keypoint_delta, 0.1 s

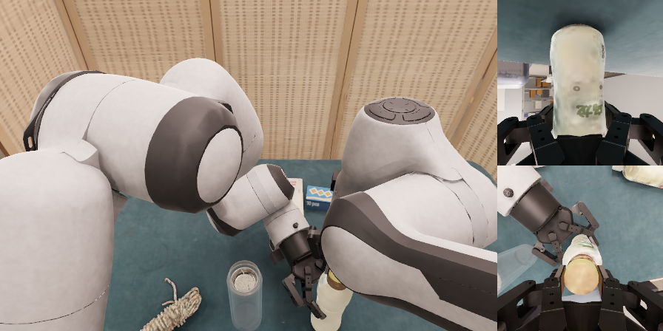R 151 522 300, -1 100 1, 96 1 -27, 37. L 154 659 294, 44 33 -84, 89 0 46, 49. Camera 750, -1 68 74, 100 2 0

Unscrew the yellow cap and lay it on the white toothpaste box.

R500480500537500485468499511 L499505500464504482536503519
